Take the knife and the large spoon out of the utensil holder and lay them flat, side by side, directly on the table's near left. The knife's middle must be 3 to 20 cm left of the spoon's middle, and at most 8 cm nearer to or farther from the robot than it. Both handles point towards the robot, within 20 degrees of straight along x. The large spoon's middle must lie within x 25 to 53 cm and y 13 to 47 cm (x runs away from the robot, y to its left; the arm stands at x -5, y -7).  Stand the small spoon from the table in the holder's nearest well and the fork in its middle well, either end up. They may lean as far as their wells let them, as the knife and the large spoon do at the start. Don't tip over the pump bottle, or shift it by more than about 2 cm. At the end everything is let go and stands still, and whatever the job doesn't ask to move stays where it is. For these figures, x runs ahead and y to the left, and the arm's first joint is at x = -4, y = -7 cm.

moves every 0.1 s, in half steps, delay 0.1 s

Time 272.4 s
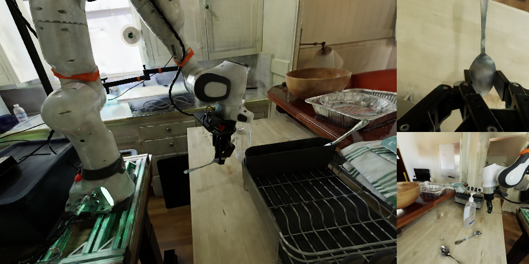C526 R510603404482598494468500595032e439455388

R562358478510512452490
R571362475509514450490
R579370472509514450490
R586380472511514451490
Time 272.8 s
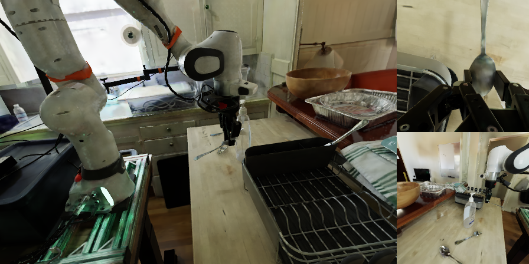C526 R521582401504600498473503596032e422451384

R593386472511514451490
R600392473511516451490
R607396473512516452490
R616398473512516452490
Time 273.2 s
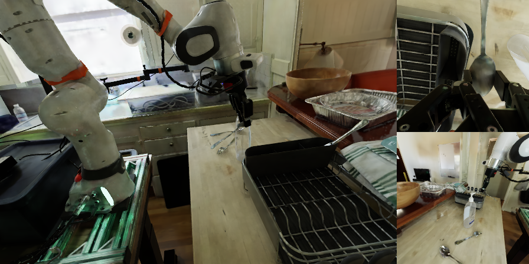C526 R535564397528596502480504598032e413450382

R623400473512514452490
R619422472509514457490
R613444474509512461490
R610462475509510466490
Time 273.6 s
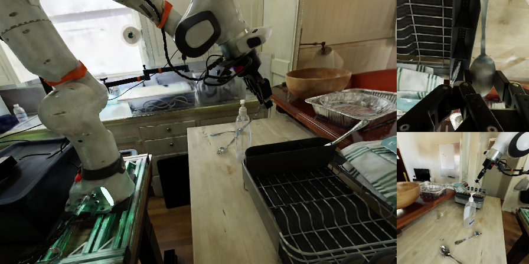C526 R550549393549587504487502599032e413450381

R596514480507508472490
R579558484504506477490
R557568494502502485490
R537586501501500491490
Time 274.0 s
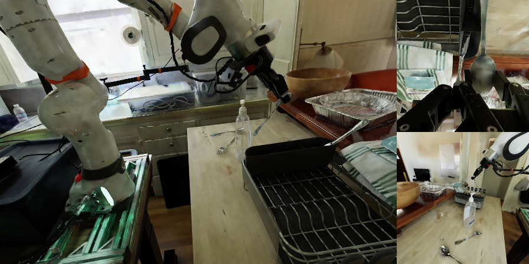C526 R560550390558581505492500600032e420451382

R523594504
R512600503
R504606500496498495490
R502598497494498494490
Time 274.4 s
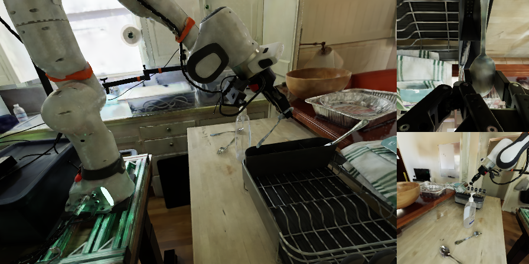C526 R561563391559581506493498600032e430452383

R504584493491500495490
R505564491497498494490
R503560490499498495490
R501556494501498494490
